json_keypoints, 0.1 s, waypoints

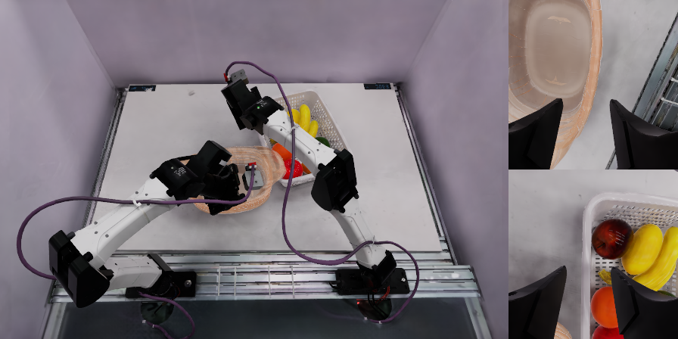R 488 33 172, 78 3 -63, 27 -92 28, 48. L 197 107 172, 24 -45 -86, -96 -25 -14, 53. Camera -172 19 959, 50 1 -86, -1 -100 -2
{"right": {"points": [394.9, 28.8, 247.1, 479.1, 64.3, 162.2, 497.3, 1.5, 181.3]}, "left": {"points": [167.9, 161.1, 275.1, 161.9, 98.5, 166.7, 231.7, 116.4, 176.9]}}

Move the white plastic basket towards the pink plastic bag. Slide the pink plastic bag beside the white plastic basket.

{"right": {"points": [395.6, 28.8, 245.5, 479.7, 64.7, 160.6, 497.8, 1.5, 179.3]}, "left": {"points": [168.4, 152.3, 281.2, 155.1, 90.9, 172.8, 225.5, 100.7, 182.4]}}
